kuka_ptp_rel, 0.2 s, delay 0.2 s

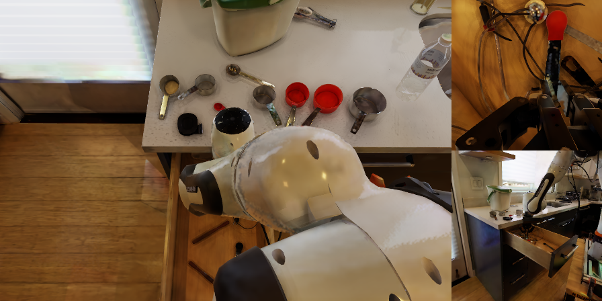R joints 2 24 0 -132 0 157 46, 521 15 -133, -1 0 -100, 71 71 -1, 16. Camera 224 104 691, 44 -11 -89, -24 -97 0

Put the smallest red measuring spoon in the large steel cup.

PTP_REL {A1 0.05, A2 -0.53, A3 0.02, A4 -0.16, A5 -0.01, A6 -0.37, A7 0.07}
GRIP(0.0)
